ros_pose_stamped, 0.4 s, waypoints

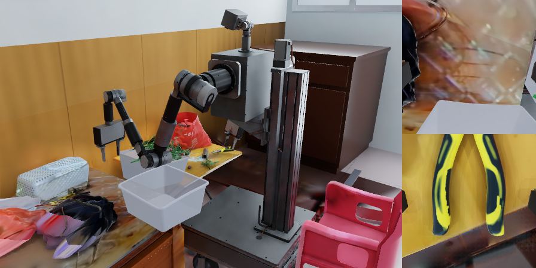R 357 -475 1, 13 27 -95, 90 -44 0, 82. L 471 433 215, 3 1 -100, 3 -100 -1, 82. Camera -795 1445 896, 55 -76 -34, -81 -59 0
right_pose: {position: {x: 0.3568, y: -0.4749, z: 0.0009}, orientation: {x: -0.838, y: -0.524, z: -0.129, w: 0.081}}
right_gripper: {position: 0.0818}
left_pose: {position: {x: 0.4705, y: 0.4326, z: 0.2147}, orientation: {x: -1.000, y: -0.013, z: -0.014, w: 0.006}}
left_gripper: {position: 0.0820}

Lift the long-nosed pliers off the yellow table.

right_pose: {position: {x: 0.3582, y: -0.4722, z: -0.0176}, orientation: {x: -0.835, y: -0.528, z: -0.131, w: 0.085}}
right_gripper: {position: 0.0421}
left_pose: {position: {x: 0.4705, y: 0.4325, z: 0.2147}, orientation: {x: -1.000, y: -0.012, z: -0.014, w: 0.006}}
